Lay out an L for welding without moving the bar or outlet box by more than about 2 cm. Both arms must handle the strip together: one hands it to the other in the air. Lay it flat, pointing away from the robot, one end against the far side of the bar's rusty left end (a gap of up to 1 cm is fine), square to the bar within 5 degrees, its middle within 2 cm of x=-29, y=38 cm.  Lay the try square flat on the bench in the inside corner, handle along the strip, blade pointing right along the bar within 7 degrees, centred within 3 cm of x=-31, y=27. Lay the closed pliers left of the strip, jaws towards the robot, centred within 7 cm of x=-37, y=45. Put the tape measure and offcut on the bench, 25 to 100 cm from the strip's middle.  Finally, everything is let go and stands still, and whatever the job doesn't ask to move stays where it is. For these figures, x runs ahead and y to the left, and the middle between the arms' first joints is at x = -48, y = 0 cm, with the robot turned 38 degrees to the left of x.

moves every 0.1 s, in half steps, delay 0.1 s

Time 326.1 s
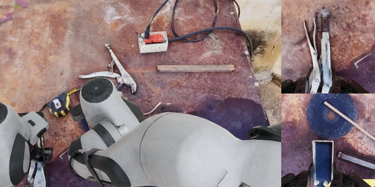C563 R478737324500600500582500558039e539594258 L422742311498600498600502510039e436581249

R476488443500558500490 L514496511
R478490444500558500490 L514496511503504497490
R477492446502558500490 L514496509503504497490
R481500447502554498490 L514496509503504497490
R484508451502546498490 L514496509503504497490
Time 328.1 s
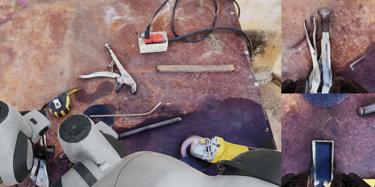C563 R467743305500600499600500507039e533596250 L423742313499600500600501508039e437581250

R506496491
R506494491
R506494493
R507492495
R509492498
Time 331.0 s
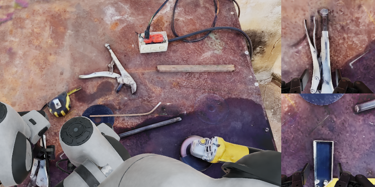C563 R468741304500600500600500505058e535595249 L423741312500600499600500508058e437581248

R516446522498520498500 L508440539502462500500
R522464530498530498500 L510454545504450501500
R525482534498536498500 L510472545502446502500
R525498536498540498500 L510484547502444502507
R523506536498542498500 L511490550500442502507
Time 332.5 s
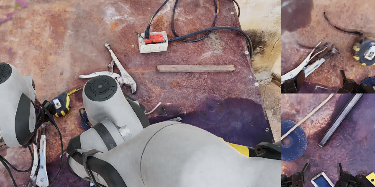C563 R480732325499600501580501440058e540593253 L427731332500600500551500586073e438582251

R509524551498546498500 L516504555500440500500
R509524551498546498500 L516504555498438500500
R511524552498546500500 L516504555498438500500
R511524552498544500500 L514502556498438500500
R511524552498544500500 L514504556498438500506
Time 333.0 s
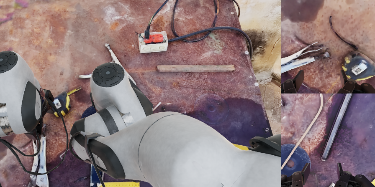C563 R484733335499600501558501419058e537595256 L429731340500600500514500599075e440584256

R510524554498546498500 L512504556498438500506
R510524554498546498500 L510504556500438500508
R510524554498546498500 L510504556500440500500
R510524554498544498500 L510504556498440500505
R509524551498542498500 L511504552498442500500
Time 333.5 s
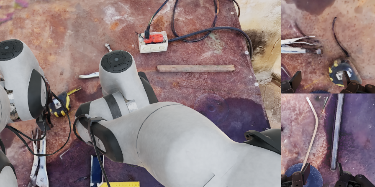C563 R488733343500600500534500406058e535597258 L431730348500600500478500598083e443586260

R503524540500532498500 L509506543498454500500
R500524535500528500500 L507506541500460500500
R499524531500524500500 L506506536500464500500
R500522529498524500500 L505506532498466500500
R502522529498522498500 L505504532498468500500
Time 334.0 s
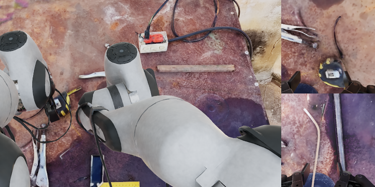C563 R490734348500600500518501402058e534599260 L432730353500600500458500591086e444587263

R499522522498516498500 L504504526498476500500
R497522522500516500500 L506504526500474500500
R497522522500516500500 L506506526500472500500
R499522524500518500500 L508506527498472500500
R497520522500514498500 L507506524498478500500
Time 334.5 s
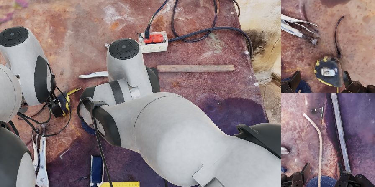C563 R491734351500600500509500400058e533600261 L432730356500600500446500584086e445588265

R496522518498508498500 L503506521498486500500
R493522513 L502506517500490500500
R493522511 L503506513500492500500
R493520511 L503506513500492500500
R494520509 L503506513500492500500
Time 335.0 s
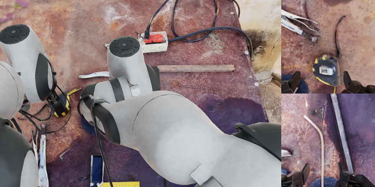C563 R492734352500600500505500400058e532601262 L432730357500600500442500582086e446589266

R494518509 L502506511500494500500
R496514507 L502506509
R497508505 L501504504
hold
hold
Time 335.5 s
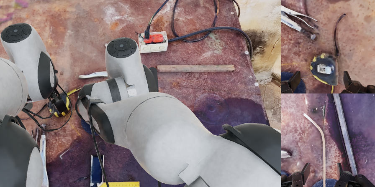C563 R491737353501600500504500400058e530604262 L433731359500600500440500580086e447590267

R500494498
R503494497 L498496498
R501496494 L500496498
R501496494 L500496498
R501496494 L500498498
R501496494 L500498498
R501496494 L500498498
R501496494 L500498498
R501506494 L502518498500498500500
R501516494 L502532498
R501522494 L502546498500496500500
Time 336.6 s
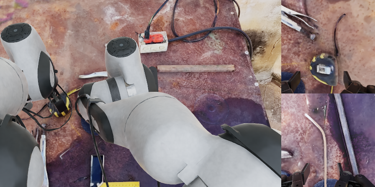C563 R491737353501600500504500400058e529604263 L433731359500600500439500579086e447590268

R501526496 L504552501
R500526500502498502500 L503552507502498502500
R500526502 L500546508
R501526506 L499538512504498501500
R500522508 L499528514
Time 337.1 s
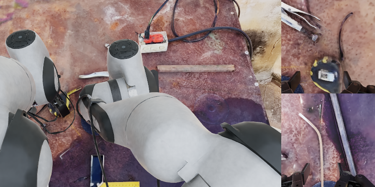C563 R491739352500600498503498400058e530604263 L433737357500600498437502578086e448593271

R500524510 L499526514
R499528512506498499500 L497526514
R499528512506498499500 L497524514
R501530513506496499500 L495522511
R501530513504496499500 L495518513
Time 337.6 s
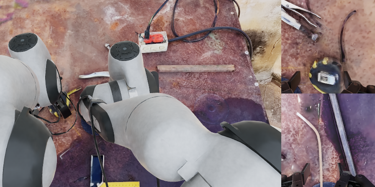C563 R491740351500600498502498400058e530605264 L434740357500600498436502577086e449594273

R501528513504496499500 L495516513
R501526515504496499500 L495514513
R499522514506496499500 L495514511
R498522516506496499500 L496512509
R498520516506496499500 L497508505
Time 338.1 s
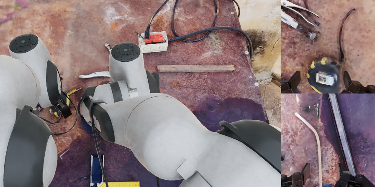C563 R491741351499600497502497400058e529605264 L434741358500600499436501577086e449595274

R499520514506496499500 L499504504
R499520512
R500514508
R499508506
R497500503
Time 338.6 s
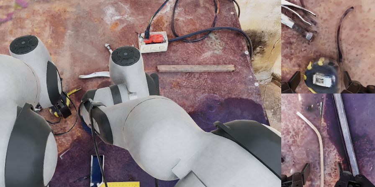C563 R492744352500600500504500400058e528607265 L433742359500600500437500577086e448595275

R495494503
R495494503
R498496502
hold
hold
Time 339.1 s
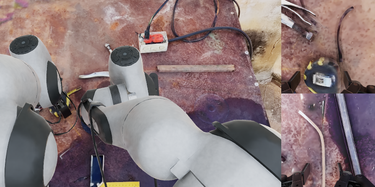C563 R491744353500600501504501400058e528607265 L433742359500600500437500577086e448595275

hold
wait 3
R501498496498500500460 L500498498500500500460
R501498496498500500460 L500498498500500500460
R501498496498500500460 L500498498500500500460
R500498498498500500460 L500498498500500500460
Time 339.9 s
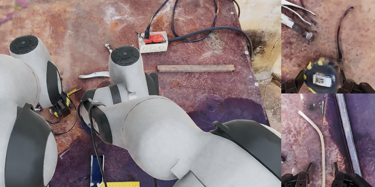C563 R491744353499600500504500400036e528607265 L433742359500600500437500577069e448595275

R504502499500502498472 L500498498500500500460
R504502499500502498481 L500498498500500500460
R504504499500500498493 L500498498500500500460
R504504499
R504502499
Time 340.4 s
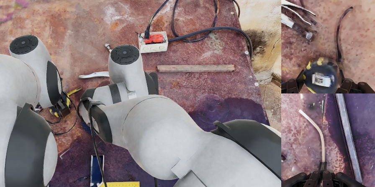C563 R491744353499600500504500400004e528607265 L433742359500600500437500578068e448595275

R504502499
R504502499
R504502499
R504502499
R504502499
R506478501 L500480498
R509452504 L500462498
R532446522500512498496 L498442510
R547440537500524500496 L494428519498502500490
R545446535500526502496 L491434521
R552454541499530504496 L484458544497508503490
R553462545497532503496 L477482565497512505490
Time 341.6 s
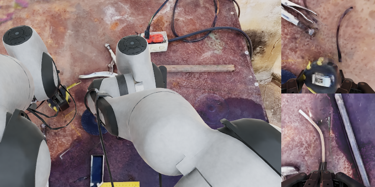C563 R500739360502600501492501400004e530606266 L434732362503600501437501578068e448593271

R548466540497530505496 L476500568496512507490
R551468546497532505496 L469516581496512507490
R550468552499534506496 L465528591496514507490
R540470548499530506496 L466532585494512507490
R541472552499532506496 L469534591495512505490
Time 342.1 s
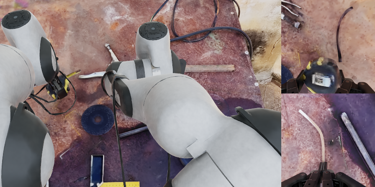C563 R512737367503600500474501403004e532605270 L433731371502600502442500581068e448595275

R541476554499532506496 L473534590495512505490
R539478554501532504496 L474530586495512503490
R528496547501524504496 L477532575495510503490
R514512538501518504496 L480534561495508503490
R503522531501512504496 L481534549498506502490
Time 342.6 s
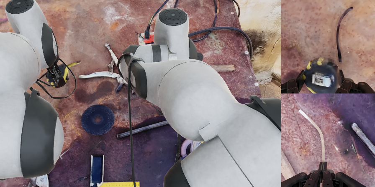C563 R522735375502600499458500409004e535606274 L430734383501600501447500585068e448603283

R496526528501510504496 L483532539498504502490
R490522526501506504496 L485528531
R485516523501506504496 L486526526
R483514523503504505496 L489528520
R479510520503504505496 L490530516
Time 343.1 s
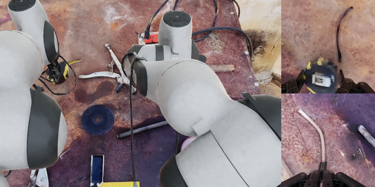C563 R525740376503600498454500411004e534609277 L429737387500600501449499586068e448607287

R479508520503502505496 L491532514
R481508520505502505496 L490532516
R481506522505502507496 L490528518
R483504523505502507496 L490526518
R483500523505502507496 L490522518
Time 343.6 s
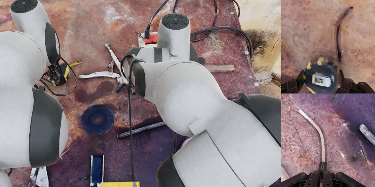C563 R525743376503600498454499411004e533611278 L429739387500600500449500586068e448608288

R483498523505502505496 L490520518
R483496523505502505496 L490518518
R481496522505502505496 L489518520
R481496520505502505496 L490516516
R486498517503500505496 L491514512
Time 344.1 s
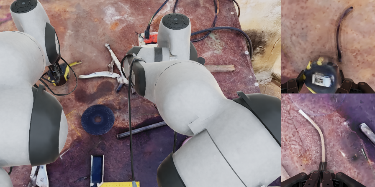C563 R524743377502600499453499412004e533611279 L428741389500600500449500586068e447610289

R491498512 L494508507
R496500507
L502496498
L501496494
L502496492
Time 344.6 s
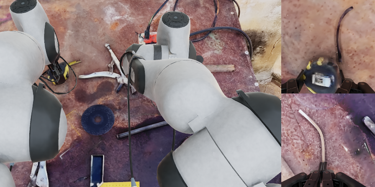C563 R523743379500600499453500412004e533612279 L428742390501600501449500586068e446612291

L499496494
L499496494
L499496494
L499496494
L499496494
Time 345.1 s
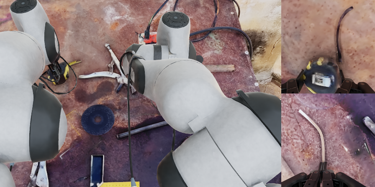C563 R523743379500600499454499411004e533612279 L428742390501600500449500586068e446612291

L499496494
L499496494
L499496496
L499496496
L498496498
L498498498
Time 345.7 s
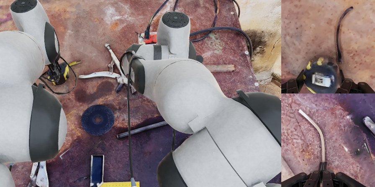C563 R523743379500600499454499411004e533612279 L428742390500600500450500586068e446612291

hold
L499500496
L499500496
hold
hold
hold
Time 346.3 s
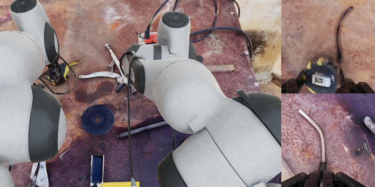C563 R523743379500600499454499411004e533612279 L428742389500600500449501586068e446611290

hold
hold
hold
R500498498500500500520 L500500502500500500520
R500498498500500500520 L500502502500500500520
R500498498500500500520 L500502502500500500520
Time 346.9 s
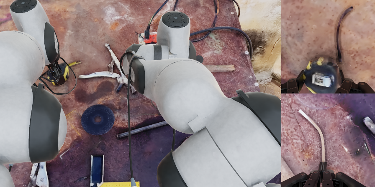C563 R523743379500600499454499411014e533612279 L428742389500600500449500586072e446611290

R500498498500500500510 L500502502500500500516
hold
L500506500
L500506500
L500506500
L500506500
L500506500
L500506500
L500504500
R500478500 L500474502
R500460500 L500444500
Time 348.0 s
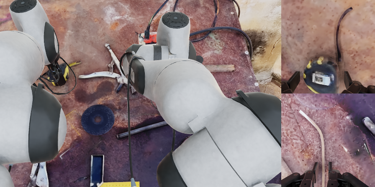C563 R523743379500600499454500411024e534611279 L428742389500600500449500586088e446610289

R515450507502496502500 L505420485500508498500
R528444511501492506500 L512402466501514494500
R535452508501490506500 L514410458502516492500
R552468514500484508508 L518424430503526488500
R561482520501478513508 L520438412505536487500
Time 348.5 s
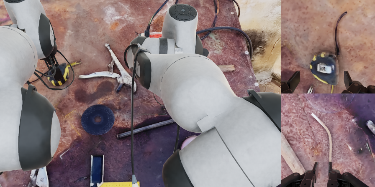C563 R526736382498600502457501410024e536608278 L429730388501600501453500588088e445604285

R553492520502480511508 L521456419505534487500
R552498526503480515506 L525458416506536483500
R548500531504478517505 L530456414508538481500
R537500527505480515505 L528462432508532481500
R542498532504480517506 L528456429509534479500
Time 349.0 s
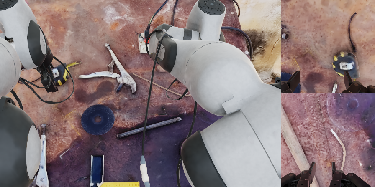C563 R539735386491600502471499404037e544606283 L431723372507600499475503597088e443593273

R545496535506478518505 L531452425509536477500
R534494532505480515505 L531458437509530477500
R540494540504480517506 L532454429507532477500
R542494542504478519505 L534450422506534475500
R530494538502480517505 L533454434505530479500
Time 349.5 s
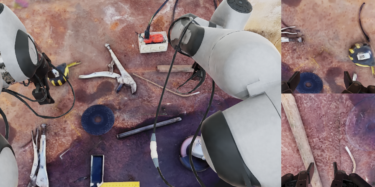C563 R548736390483599503483500402044e551605288 L434719361515599498492503600088e440587264

R531496536500482516505 L531454435505530479500
R525496534499482514500 L531456444505528479500
R520500531499484514505 L530460447505526479500
R518502531499486512500 L529462455504522480500
R512508527498490510500 L524468468506516483500
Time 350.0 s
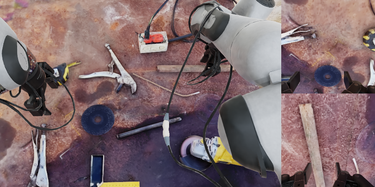C563 R556734394475597502494501400052e558606292 L436714349522597494510504599088e438583255

R510510527498492508500 L524470475505514485500
R506512526499494506500 L523472481505512485500
R506516526499494506500 L522472483505512487500
R506516526497494505500 L522472483505510487500
R507518524497494505500 L520472482505510487500
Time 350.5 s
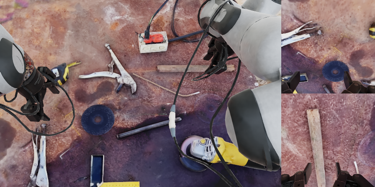C563 R559733395471596501499501400052e561606294 L438712344524597491518505598088e438582251

R508516527497494503500 L520472482505510485500
R507516524 L517474487507508487500
R503516521 L516476493507506487500
R500516518 L517476498507504489500
R498516518 L516478500507504489500
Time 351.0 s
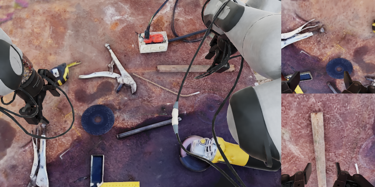C563 R560733397470596500501501400052e562608296 L438711342526596490522504597088e437581249

R498516518 L516480502507502489500
R500514516 L516480502507502489500
R503510513 L512482501506502491500
R503504507 L508486500503502495500
R500500502 L504492499
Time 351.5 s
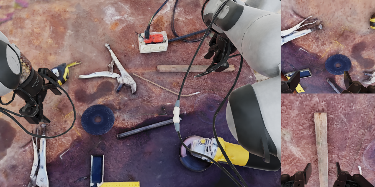C563 R560736399470595499502499400052e562610298 L440709342529595492523501597088e437581248

R496496499
R497494497
R499494496 L500504502
R499496496 L500504502
R501496494 L500504502
R501496494 L500504502
R501496494 L499504504
R499496494 L499504504
R499496494 L499504504
R501496494 L499504504
R497508495 L499504504
R495518495 L499504504
R493524496 L499502504
